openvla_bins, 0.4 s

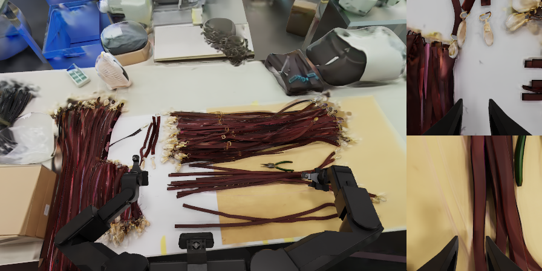R 534 235 1218, -22 35 91, 15 -91 38, 29. L -297 202 1175, 0 9 100, 100 -5 0, 27. Camera 1245, -2 -49 -87

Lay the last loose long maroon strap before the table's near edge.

128 128 128 128 128 128 76 128 128 128 129 128 129 72
